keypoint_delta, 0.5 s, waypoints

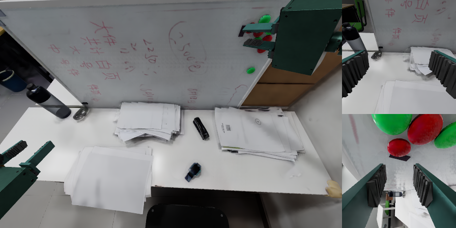R 213 207 383, -61 28 74, 40 91 -1, 37. L -406 349 119, 5 39 92, 100 -3 -4, 80. Camera 634, -4 85 53, 100 4 0

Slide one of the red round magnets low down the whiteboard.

R508494509501505500497497500 L500500500
